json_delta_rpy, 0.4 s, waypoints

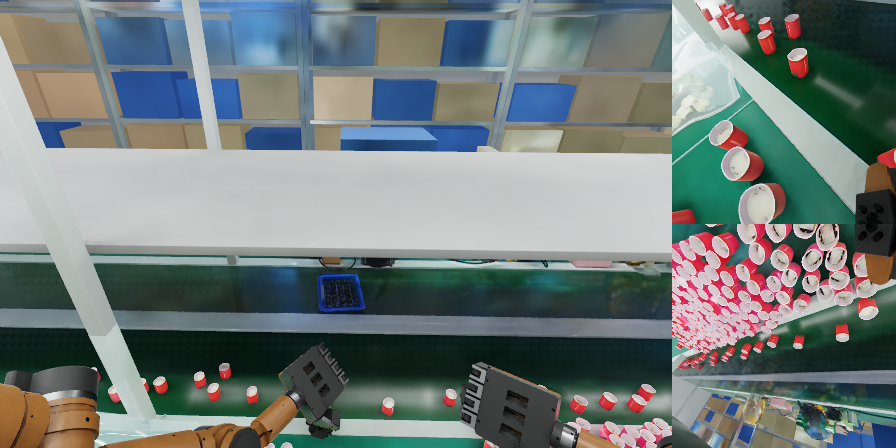R 529 -353 138, 44 -49 -75, -88 -38 -26, 47, tips -97 -76 147, -99 -120 154, -78 -141 150, -37 -90 43, -19 -109 35. L 631 63 28, 10 38 -92, 99 -4 9, 47, tips -96 75 148, -101 124 155, -77 140 150, -37 91 43, -18 109 34. Base. Camera 90 3 837, 89 0 -45, 0 -100 1

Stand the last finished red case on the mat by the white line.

{"right": {"position": {"x": 0.3, "y": 0.0, "z": 0.0}, "grip": 0.30, "thumb": {"thumb_x": -0.3, "thumb_y": -0.1, "thumb_z": 0.0}, "index": {"index_x": -0.1, "index_y": -0.1, "index_z": 0.1}, "middle": {"middle_x": -0.4, "middle_y": -0.6, "middle_z": 0.1}, "ring": {"ring_x": -0.1, "ring_y": -0.2, "ring_z": 0.1}, "little": {"little_x": 0.1, "little_y": -0.1, "little_z": 0.5}}, "left": {"position": {"x": 0.1, "y": -0.7, "z": 0.7}, "rotation": {"roll": 0.0, "pitch": 0.0, "yaw": -0.4}, "grip": 0.07, "thumb": {"thumb_x": -1.0, "thumb_y": 7.3, "thumb_z": -7.7}, "index": {"index_x": 2.5, "index_y": -7.6, "index_z": -12.4}, "middle": {"middle_x": 25.6, "middle_y": -40.8, "middle_z": -18.9}, "ring": {"ring_x": 0.0, "ring_y": 0.1, "ring_z": 0.3}, "little": {"little_x": 0.0, "little_y": 0.2, "little_z": 0.4}}}
